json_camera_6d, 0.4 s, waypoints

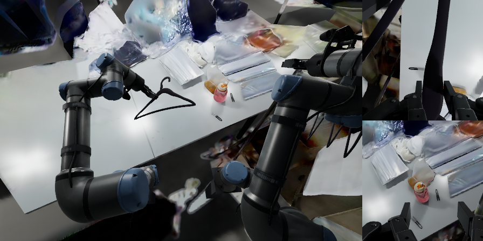R 436 -218 619, -7 -32 95, 99 7 10, 60. L -148 -138 870, 52 33 79, -54 -59 60, 29. Camera 1086, -1 -52 -85
{"right": {"position": [0.436, -0.218, 0.619], "rotation": [0.098, -0.946, -0.310, 0.993, 0.070, 0.099], "gripper": 0.060}, "left": {"position": [-0.148, -0.138, 0.870], "rotation": [-0.662, 0.739, 0.126, -0.542, -0.588, 0.600], "gripper": 0.029}}

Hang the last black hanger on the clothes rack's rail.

{"right": {"position": [0.436, -0.218, 0.619], "rotation": [0.097, -0.945, -0.311, 0.993, 0.069, 0.100], "gripper": 0.060}, "left": {"position": [-0.096, -0.163, 0.842], "rotation": [-0.584, 0.803, 0.120, -0.597, -0.525, 0.607], "gripper": 0.000}}
